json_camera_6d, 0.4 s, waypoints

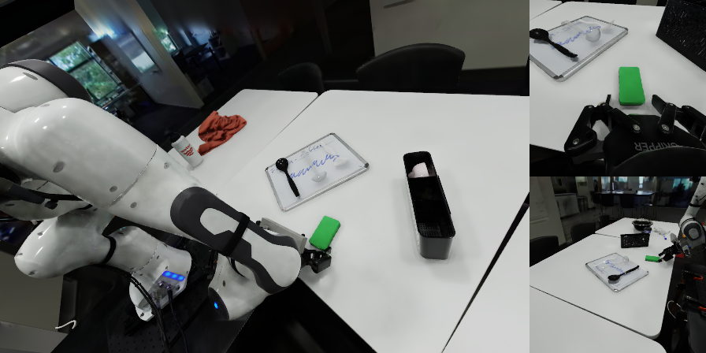R 156 200 642, 72 -14 68, 69 21 -69, 88. Camera 620, -42 -66 -63
{"arm": {"position": [0.156, 0.200, 0.642], "rotation": [0.050, -0.967, -0.248, 0.694, 0.212, -0.688], "gripper": 0.088}}

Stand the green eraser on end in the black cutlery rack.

{"arm": {"position": [0.157, 0.200, 0.643], "rotation": [0.060, -0.966, -0.252, 0.692, 0.222, -0.687], "gripper": 0.044}}
